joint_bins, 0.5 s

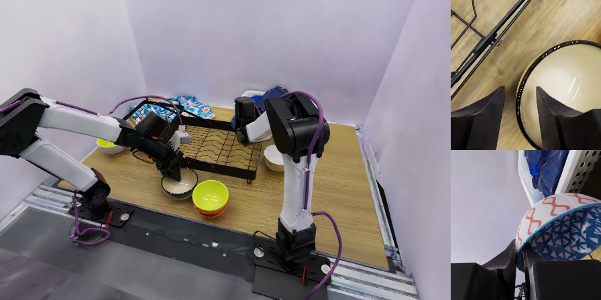R joints 34 106 57 36 35 89, 475 -64 166, 98 -2 -20, -20 -13 -97, 8. L joints -33 69 28 -12 20 4, 193 115 40, 30 -59 -75, -73 -65 22, 39. Camera -330 -207 652, 74 20 -65, 27 -96 0

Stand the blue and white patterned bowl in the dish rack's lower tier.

134 142 110 200 134 110 0 128 128 128 128 128 128 115
